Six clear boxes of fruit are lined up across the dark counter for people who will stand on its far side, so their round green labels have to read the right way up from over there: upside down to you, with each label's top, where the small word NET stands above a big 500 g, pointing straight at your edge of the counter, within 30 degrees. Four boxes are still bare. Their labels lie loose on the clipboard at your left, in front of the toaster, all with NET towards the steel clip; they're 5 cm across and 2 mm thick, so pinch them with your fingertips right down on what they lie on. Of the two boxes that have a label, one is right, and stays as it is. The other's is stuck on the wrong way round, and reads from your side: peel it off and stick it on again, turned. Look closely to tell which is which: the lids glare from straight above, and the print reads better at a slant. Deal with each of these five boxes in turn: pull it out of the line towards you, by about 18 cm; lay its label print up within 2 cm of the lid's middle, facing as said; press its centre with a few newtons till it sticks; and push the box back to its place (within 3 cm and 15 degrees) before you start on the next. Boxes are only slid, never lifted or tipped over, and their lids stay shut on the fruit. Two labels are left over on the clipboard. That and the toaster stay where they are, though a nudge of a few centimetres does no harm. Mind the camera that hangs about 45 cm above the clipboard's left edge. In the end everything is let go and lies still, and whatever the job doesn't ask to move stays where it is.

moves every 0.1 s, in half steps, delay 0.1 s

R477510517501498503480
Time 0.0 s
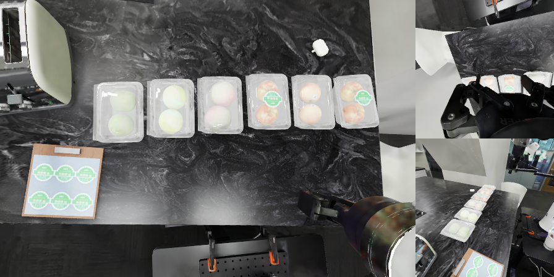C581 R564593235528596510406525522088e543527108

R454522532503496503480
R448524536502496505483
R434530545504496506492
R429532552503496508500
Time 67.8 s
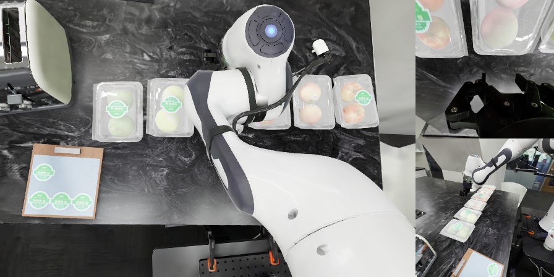C581 R526650326498594534400499496068e540546196

R503560503500498500500
R505584493
R504598484
R503572452
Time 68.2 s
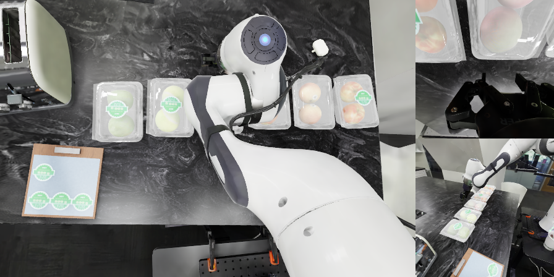C581 R526658326498594535400500496068e539549198

R503540424
R503510403
R501490385
R500486365
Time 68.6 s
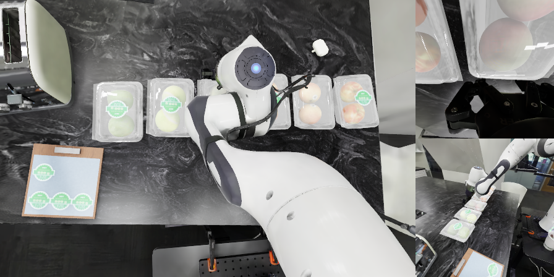C581 R526667321498593536400500495068e539549198

R502488355
R504490349
R504490349
R506490350
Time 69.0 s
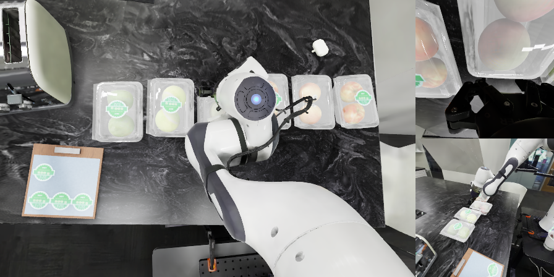C581 R526666307498593536400500495068e539542191

R506492350
R505492352
R505492357
R505492367
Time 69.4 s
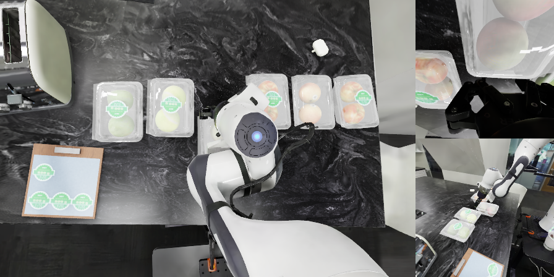C581 R526666292498593536400500495068e539535182

R506492378
R506492406
R505492431
R504452456496496500500
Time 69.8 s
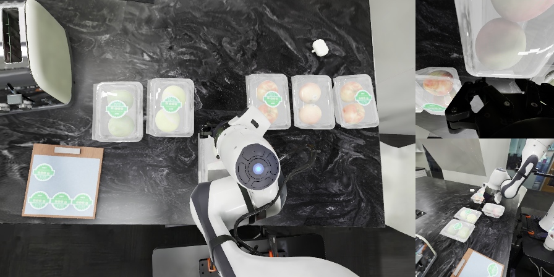C581 R526666280498593536400500495068e540531175

R504412474494490498500
R479390466490478492500
R455380455489466489500
R433412447488462487500
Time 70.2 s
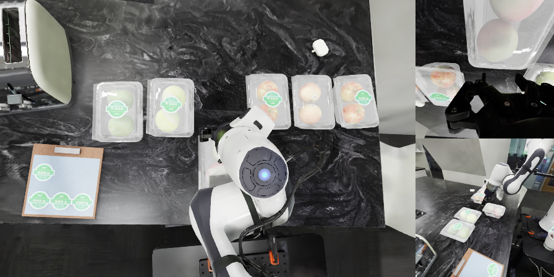C581 R524656278498594534400501491068e542527167

R424448441488462487500
R419480442488462487500
R419498442488464487500
R421504442488464487500
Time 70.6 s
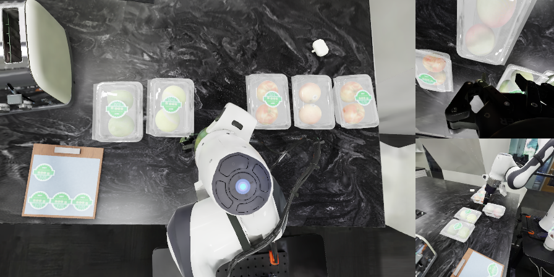C581 R512647271497595530404506474068e543524158

R421502444489464489500
R422498447489464489500
R422494447489464489500
R421492449489464489500
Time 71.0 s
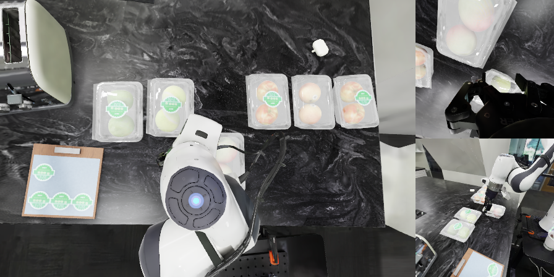C581 R499649264497597526410509458068e540524157

R420490451489464489500
R418492452489464489500
R418492452489464489500
R417494454489464489500
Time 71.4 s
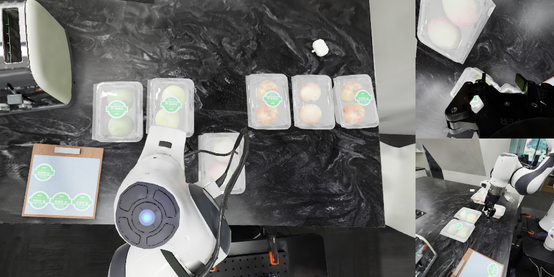C581 R486648256497597522418511444068e538524156

R416498455488464491500
R414500457488464491500
R411504458488464491500
R409506457486464492500
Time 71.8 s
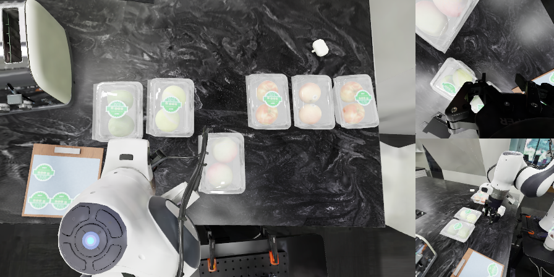C581 R473647249498598519429512431068e536524155

R409506457486464492500
R407506458485466494500
R405506457485466494500
R404506455485466494500
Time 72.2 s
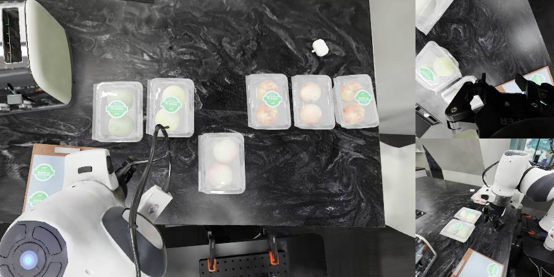C581 R461647243499599516442512420068e532525157

R404508455482464495500
R403508452482464495500
R402508454482464495500
R404520455482464497500
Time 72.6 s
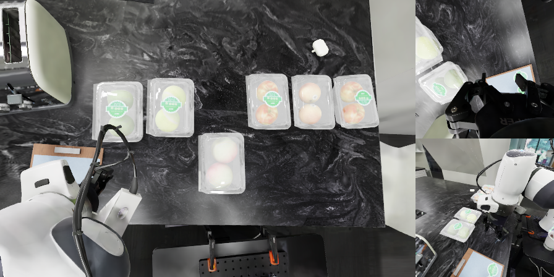C581 R448647237499599512456511411068e528527160

R406534456482464497500
R410542455482464497500
R422562462482464497500
R435574469484464498500
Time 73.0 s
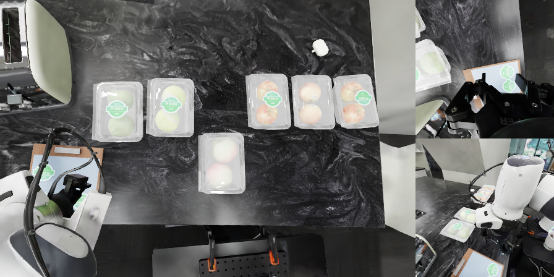C581 R435651230499600508471507405068e522530164

R446578478485468499500
R458562486487474499500
R465554495491478501500
R470546499493482502500
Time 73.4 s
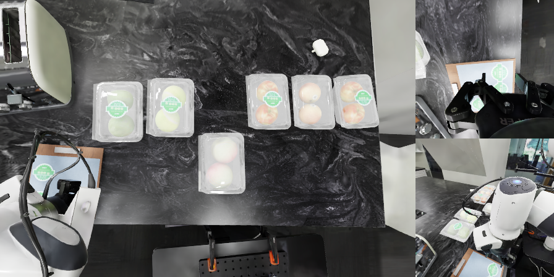C581 R430662226501600502484502401068e517535170

R475542499495484502500
R477536498497486503500
R477532498497488503500
R479526499497490503500
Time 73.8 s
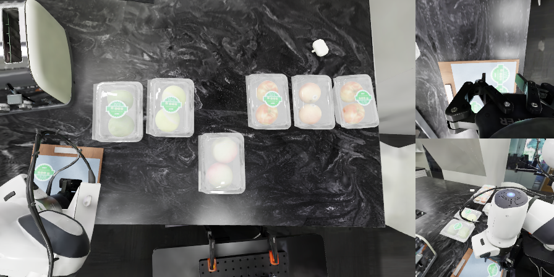C581 R429668226501600501489501401068e514538174

R481522499497490503500
R481522499497490503500
R481522499497490503500
R483518500497492503500
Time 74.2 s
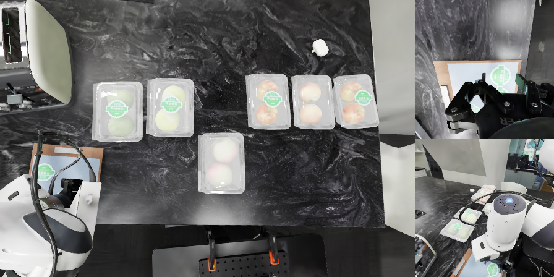C581 R428671226501600500491501400068e513540175

R483512500497492503500
R483508500497492501500
R485504501497494501500
R485502499497494501500
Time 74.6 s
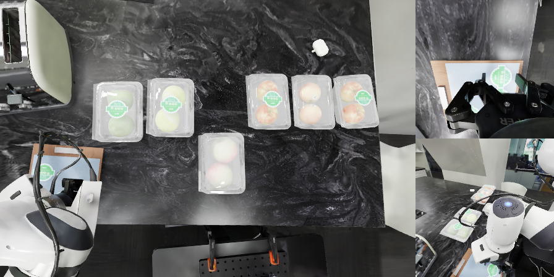C581 R428673226501600500492500400068e512541176

R487502499497494501500
R490502498497494501500
R493502497
R496502499
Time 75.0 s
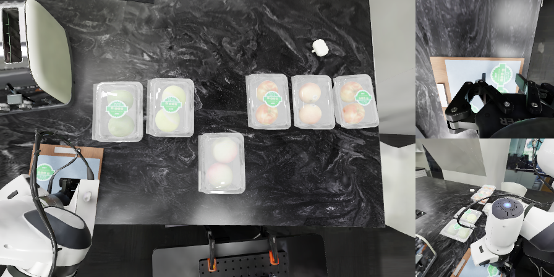C581 R426673226500600500494500400068e512542177

hold
hold
R504498500
R505498498
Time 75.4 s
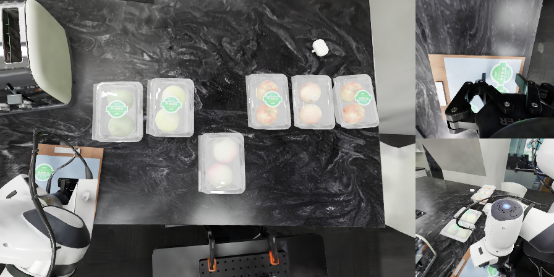C581 R425673226500600500495500400068e511542177

R505498498
R503498497
R503498499
hold
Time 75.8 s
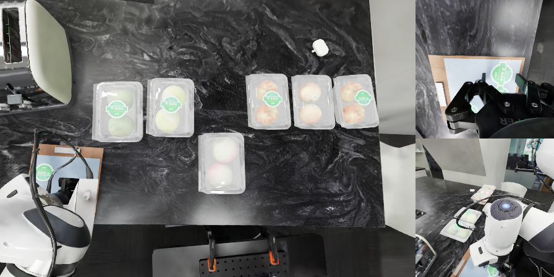C581 R426673226500600499495499400068e511542178

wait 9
R501504498
R501510498
R501512498
R501518498
R501524498
R501526498
R500530500
R499530502
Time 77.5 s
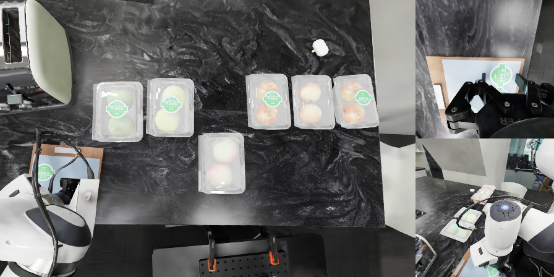C581 R426674226501600498495498400068e511542178

R497528503
R500500500500500500500
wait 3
R500502500500500500460
R500502500500500500460
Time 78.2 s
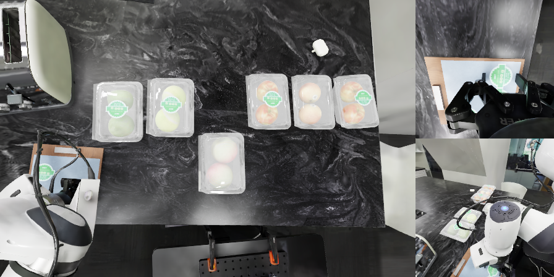C581 R426675226501600498495498400067e511543178

R501504498500500500460
R502508494498500499460
R504510491498500499460
R503510493498500499460
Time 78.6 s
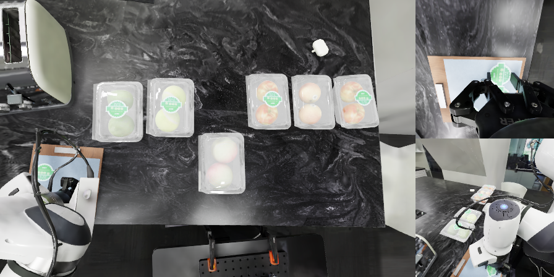C581 R426674227500600499494499400049e511543178

R503510493498500499460
R503510493
R503510493
R503510493
R501482496
R500452500498502499490
R506432502500518500490
R508412512503536499490
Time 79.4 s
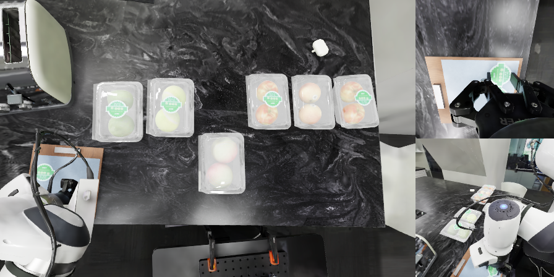C581 R426673225501600497494497400049e512542177

R515402516504548500490
R519400518506556500490
R529404520506560500490
R537410521507560498490
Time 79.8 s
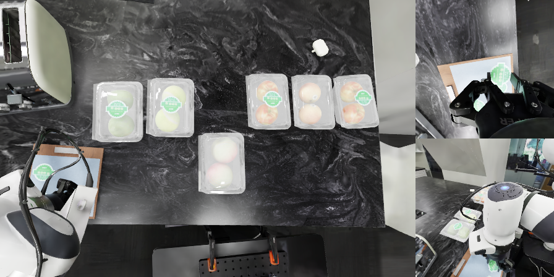C581 R427662225500600496473496404049e515538173

R552422522507562498490
R561428521507562498490
R571442523506562500490
R579450524506562500490
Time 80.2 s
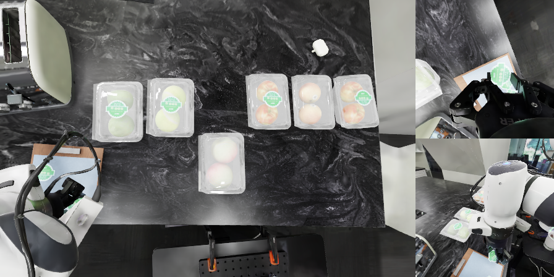C581 R432652228500600496447497415049e519533168

R583460523506562500490
R585468524507562498490
R583474523507562498490
R581478522506562500490
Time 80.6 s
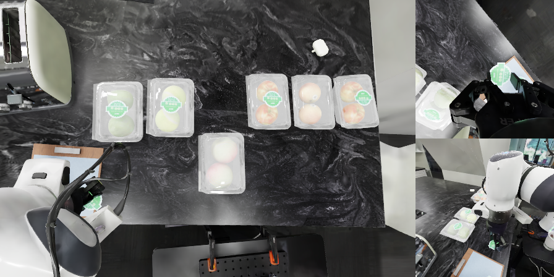C581 R443649230501600496425498434049e525530164

R581480522506562500490
R581482524507562503490
R578482525509562504490
R577482527509562504490
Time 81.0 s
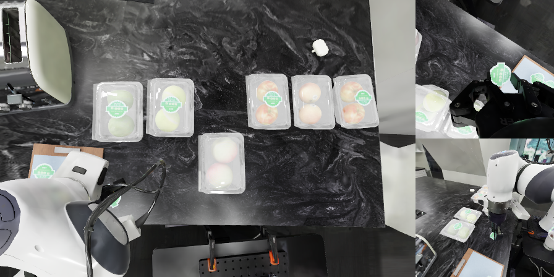C581 R455649232502600495409499458049e529527161

R575482527510562502490
R575482528510562502490
R573482528509562504490
R573482528509562504490
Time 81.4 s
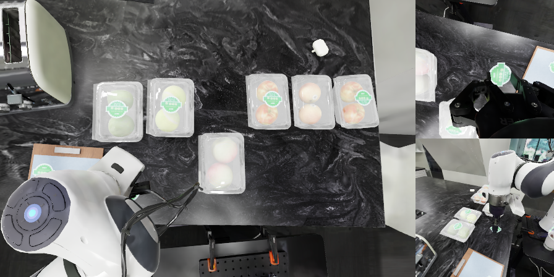C581 R466649235502600495401501486049e532526158

R575482528509562504490
R575482528512562502490
R575484528512562502490
R573484528510562502490
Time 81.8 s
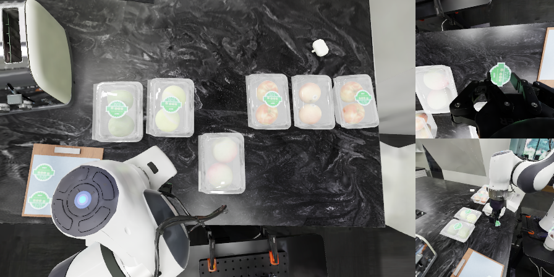C581 R477649238501600496401502515049e536524156

R575484528510562502490
R575482528510562502490
R574484530510562502490
R574484530510562502490
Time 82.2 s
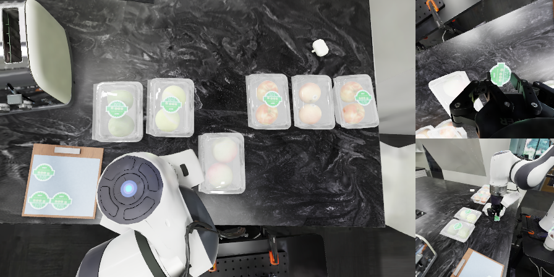C581 R488649241501600496410503543049e539524154

R572484530510562502490
R573484528510562502490
R575484528510562502490
R575484528510562502490
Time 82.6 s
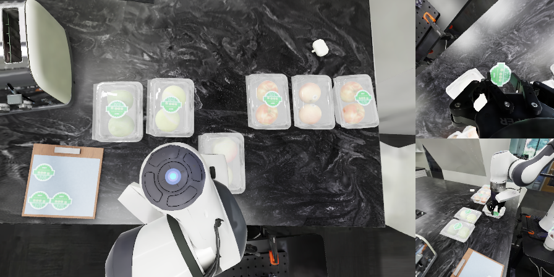C581 R499649243501600496426504567049e541523153

R574486530510562502490
R574486530510562502490
R572492530511562500490
R572494530511562500490
